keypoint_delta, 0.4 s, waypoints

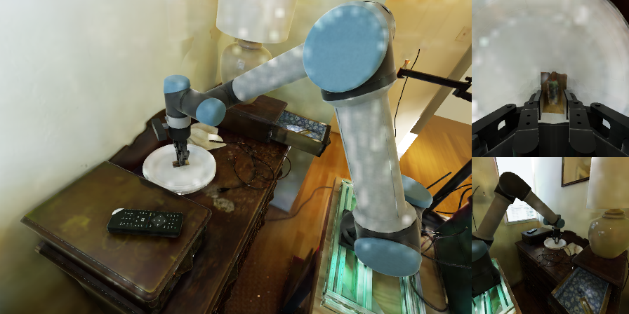R -136 573 640, 1 100 0, -46 1 89, 26. Camera 609, 8 64 76, 99 -12 0

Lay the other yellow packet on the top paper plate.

R587381463501501498497500506
